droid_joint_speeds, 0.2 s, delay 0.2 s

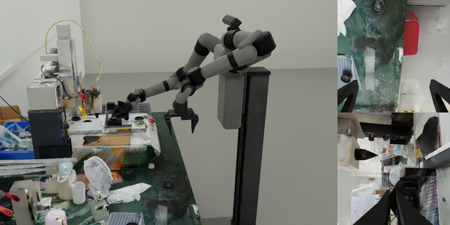R joints -23 25 -25 -69 105 39 -18, 587 -56 234, 58 81 -11, 0 -14 -99, 8. L joints -65 101 -75 -129 -1 19 -64, 280 357 313, -4 2 -100, -100 -4 4, 89. Camera 472 1804 931, -9 -94 -34, -100 9 0

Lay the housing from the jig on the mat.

[0.03, 0.14, 0.00, -0.33, 0.27, -0.06, 0.34, 1.00, 0.00, 0.00, 0.00, 0.00, 0.00, 0.00, 0.00, 0.01]
